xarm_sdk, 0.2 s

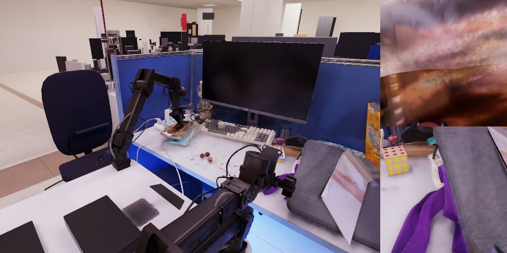R 244 -293 138, 96 3 -27, 3 -100 0, 88. L 428 374 70, 6 -27 -96, -95 -30 2, 17. Camera -362 -522 554, 64 66 -39, 72 -70 0
right.set_servo_cartesian([244.2, -292.6, 137.7, -179.6, -74.6, 1.3])
right.set_gripper_position(850)
left.set_servo_cartesian([428.4, 373.7, 70.1, 178.6, -15.8, -72.0])
left.set_gripper_position(168)

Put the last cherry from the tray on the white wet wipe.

right.set_servo_cartesian([244.2, -292.6, 137.7, -179.7, -74.6, 1.4])
left.set_servo_cartesian([423.9, 367.6, 100.3, 178.7, -15.8, -72.1])
left.set_gripper_position(147)
